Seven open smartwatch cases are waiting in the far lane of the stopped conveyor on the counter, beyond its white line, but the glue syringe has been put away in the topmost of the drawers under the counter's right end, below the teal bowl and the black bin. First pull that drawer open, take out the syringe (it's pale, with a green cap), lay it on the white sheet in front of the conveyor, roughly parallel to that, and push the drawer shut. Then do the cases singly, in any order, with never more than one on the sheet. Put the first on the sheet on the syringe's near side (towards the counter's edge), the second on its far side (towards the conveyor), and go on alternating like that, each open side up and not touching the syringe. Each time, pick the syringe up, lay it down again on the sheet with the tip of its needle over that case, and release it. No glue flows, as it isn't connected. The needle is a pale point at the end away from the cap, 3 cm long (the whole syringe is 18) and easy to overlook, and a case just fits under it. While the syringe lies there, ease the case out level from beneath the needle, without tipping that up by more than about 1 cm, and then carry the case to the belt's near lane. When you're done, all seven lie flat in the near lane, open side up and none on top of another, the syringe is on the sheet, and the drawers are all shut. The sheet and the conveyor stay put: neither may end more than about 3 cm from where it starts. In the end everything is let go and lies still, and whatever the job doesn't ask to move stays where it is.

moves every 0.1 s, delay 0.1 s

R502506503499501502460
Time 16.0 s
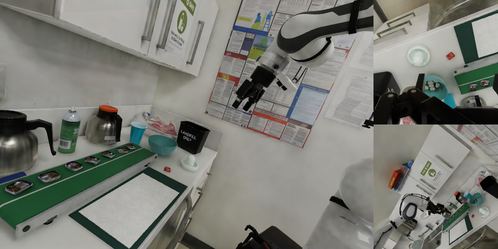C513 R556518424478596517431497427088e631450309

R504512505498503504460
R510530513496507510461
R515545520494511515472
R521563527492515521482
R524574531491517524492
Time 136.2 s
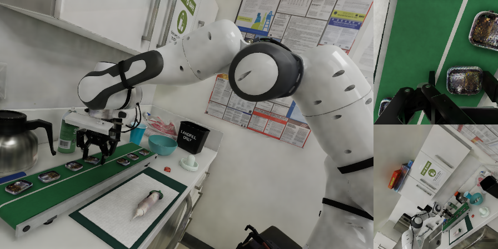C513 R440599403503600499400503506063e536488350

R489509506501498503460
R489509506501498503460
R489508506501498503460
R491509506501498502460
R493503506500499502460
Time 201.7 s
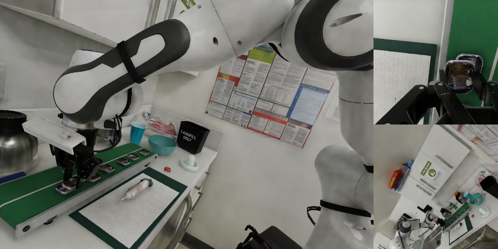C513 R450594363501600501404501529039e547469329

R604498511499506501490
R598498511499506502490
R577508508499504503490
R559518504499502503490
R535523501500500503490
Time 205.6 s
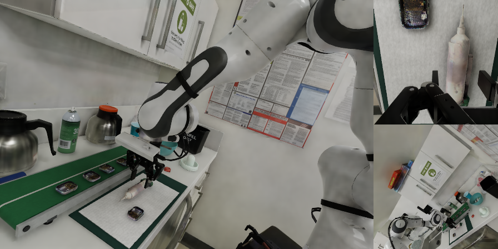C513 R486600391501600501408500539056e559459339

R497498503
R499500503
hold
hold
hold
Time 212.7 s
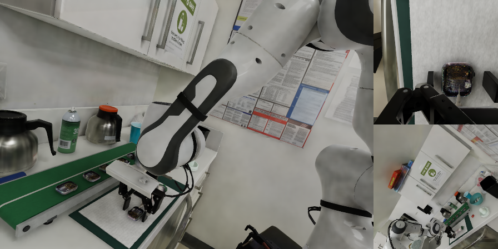C513 R491611368500600499407501538066e558459333

R500498500501501500460
R502499499501501499460
R503499499501501499460
R504501500501501499460
R505502500501501499461
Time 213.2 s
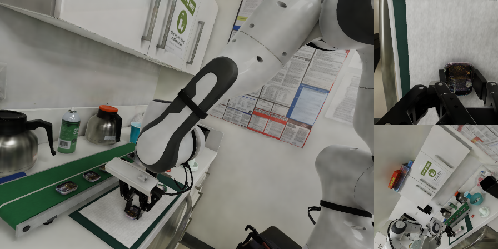C513 R490610368499600499407500538039e558458333

R505502500501501499461
R502499495501501499461
R500496489
R496496479
R491496470
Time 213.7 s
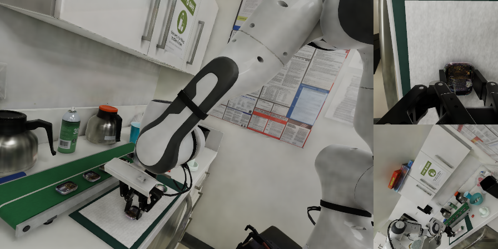C513 R490610367499600500408500539039e558458332

R488485470
R486475474
R475455480
R464437485
R442441486
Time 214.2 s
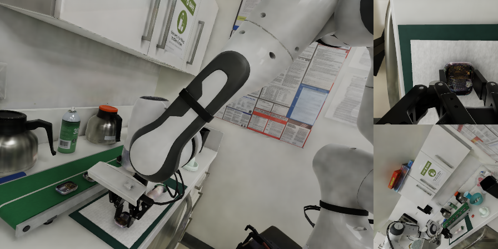C513 R484606356501600501408500538039e559458327

R425453486
R414470487
R407485487501499499490
R409496488
R413501489
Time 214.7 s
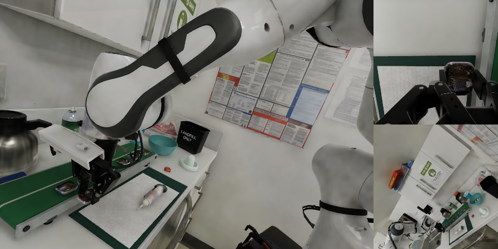C513 R459591349499600500407499538039e556460325

R427506492499499498490
R438507495
R455509499
R467511500
R478509500
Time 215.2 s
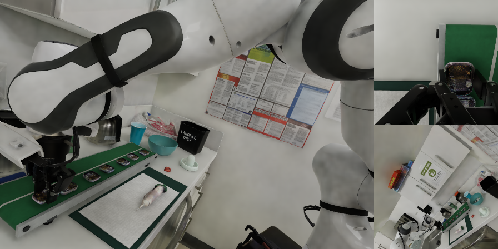C513 R438595346500600502407499536039e542474322

R484507500
R489503499
R491500499
R492499499
R492501499
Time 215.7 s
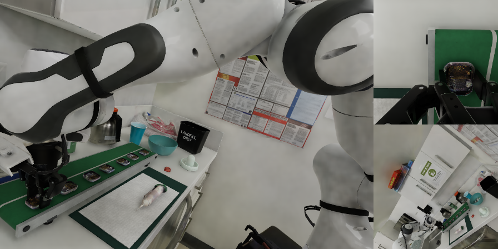C513 R435599346501600502407500536039e539479322

R492503499
R492504499
R492504499
R492504499
R492504499
R492504499
R492504499
R492504499
R492504499
R492504499
R494500499498501501517
R496496500498501501517
R497490500498501501517
R497483500498500501510
R507467496
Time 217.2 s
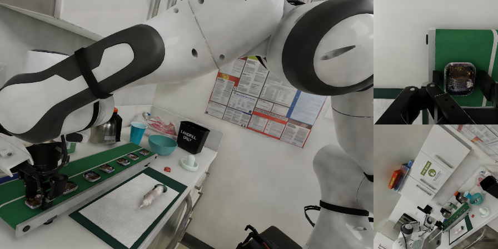C513 R435600346501600502407500536056e539479322

R517452493
R540442484498500501532
R562438478498500500533
R574443475498500499529
R576448475498500499520
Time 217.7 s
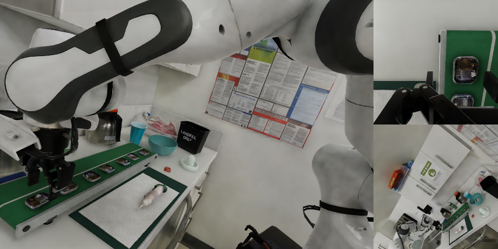C513 R441588342500600502407499537073e546470321

R564460481498500500510
R550469488
R533480495
R519486500
R510490503
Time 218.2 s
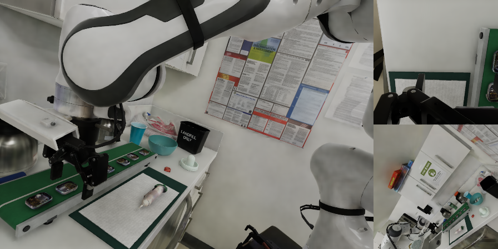C513 R458577335502600500407502537088e562456322

R505491504
R503491504
R503490503
R503490502
R503492501
